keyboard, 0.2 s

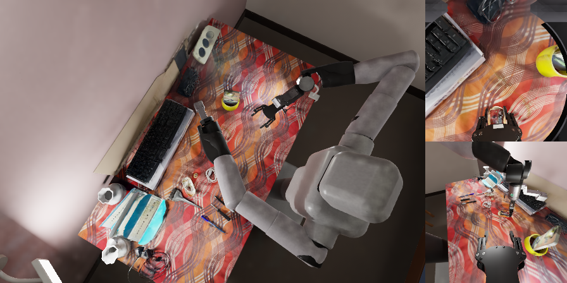R 215 1055 313, -71 53 -46, -54 1 84, 62. L -16 1228 276, -3 100 6, 92 0 39, 44. Camera 1252, 0 98 20, 100 0 0

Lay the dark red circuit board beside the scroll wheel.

L> f1
